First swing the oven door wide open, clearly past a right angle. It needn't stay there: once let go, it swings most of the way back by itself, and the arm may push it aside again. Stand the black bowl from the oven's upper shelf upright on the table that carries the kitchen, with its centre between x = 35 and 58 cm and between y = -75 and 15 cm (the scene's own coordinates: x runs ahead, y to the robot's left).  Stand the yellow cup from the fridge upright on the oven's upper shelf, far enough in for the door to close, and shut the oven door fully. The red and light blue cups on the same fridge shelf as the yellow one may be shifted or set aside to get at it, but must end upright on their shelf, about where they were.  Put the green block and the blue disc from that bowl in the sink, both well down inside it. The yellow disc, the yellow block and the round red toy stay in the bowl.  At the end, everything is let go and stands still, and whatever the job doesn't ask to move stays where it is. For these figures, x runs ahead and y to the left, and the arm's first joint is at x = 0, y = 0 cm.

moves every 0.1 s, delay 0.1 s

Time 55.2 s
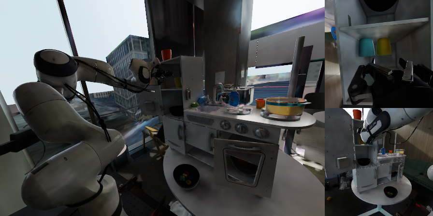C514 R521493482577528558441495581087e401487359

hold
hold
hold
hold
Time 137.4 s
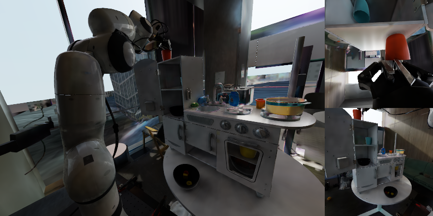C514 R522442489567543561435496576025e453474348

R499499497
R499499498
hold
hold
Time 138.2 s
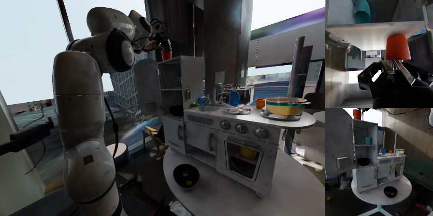C514 R522442488568542560435496576022e452474348

R500501500500500500477
R500500500500500500487
R500500500500500500494
R500499500500500500494
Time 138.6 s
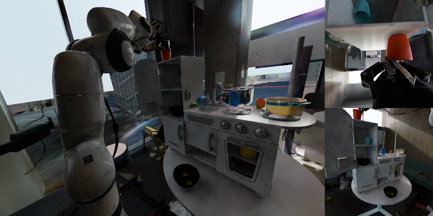C514 R522442488568543560435496576006e452474348

R500499500500500500494
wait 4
R494492495
R489485490
R479485480
R470488471
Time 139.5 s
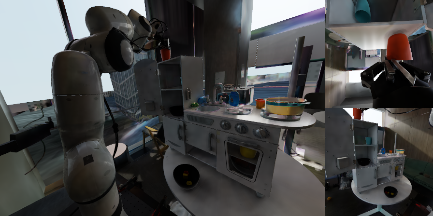C514 R520439486568541561435496576006e450473346

R469495470
R466500465
R466504463
R465506461
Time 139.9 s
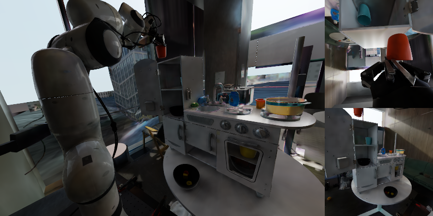C514 R510436479568541561435495576006e442470339

R474506469
R476516472
R478526474
R478535475
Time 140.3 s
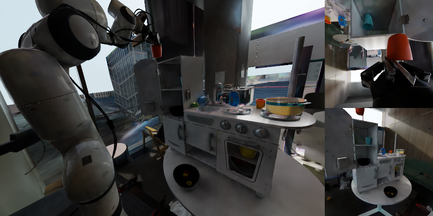C514 R502438470569542559436495577006e432469330

R483543479
R487548484
R490551490
R491540495
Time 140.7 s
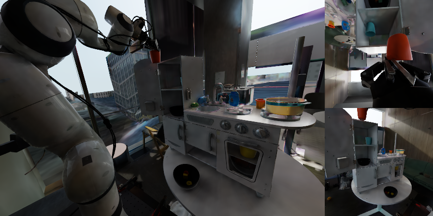C514 R500450465569542559437497577006e424469322

R492539497
R492539498501497501494
R492543499501497500494
R492533500
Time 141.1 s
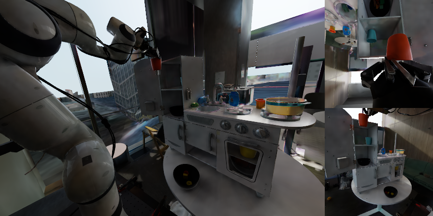C514 R501463463569543559436496577006e420470318

R492534500
R493534500
R495539500
R495530501
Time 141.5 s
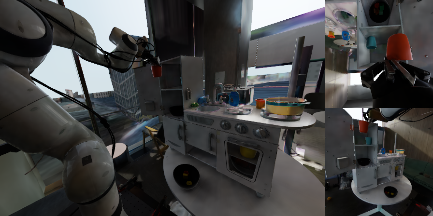C514 R500476463567544559436495576006e418471317

R499530505
R502530510
R504533514
R511530524e514496521
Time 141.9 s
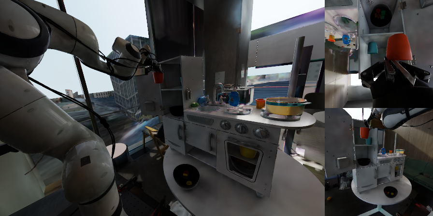C514 R503487462568543559436496577006e417471318

R516524533e525494529
R518516538
R523507545501497500494
R526498551502497500494
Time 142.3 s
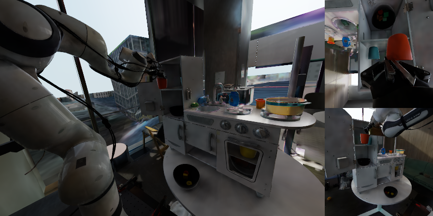C514 R510497466569543558437497578006e421470323

R524491552502497500494
R523489552502496500494
R522488549502496500494
R520489545502497500494
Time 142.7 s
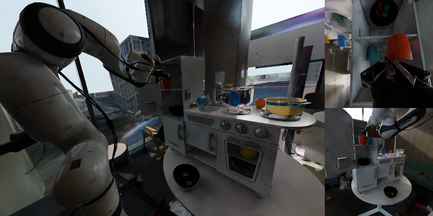C514 R518497475569543559436497577006e431469331

R517490540
R511490533
R507492530
R505494527
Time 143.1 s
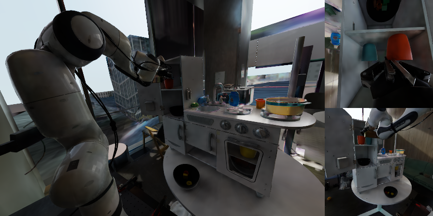C514 R523497481568543560435496576006e439469335

R504495525
R504496523
R504497522
R504498522
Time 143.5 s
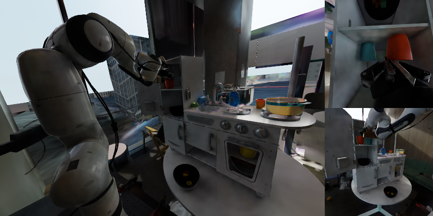C514 R524497484568542560435496576006e443470337

R504500522
R503500520
R501500518
R500500515
